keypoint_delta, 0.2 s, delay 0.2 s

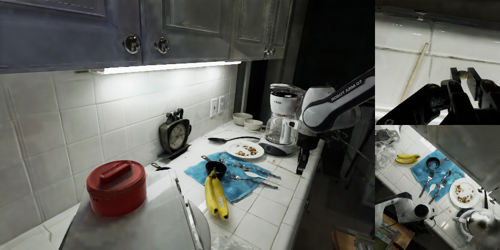R 471 456 726, -1 100 0, -48 0 -88, 13. Camera 506, 1 34 94, 100 -2 0

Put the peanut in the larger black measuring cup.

R499499503502499494505500502
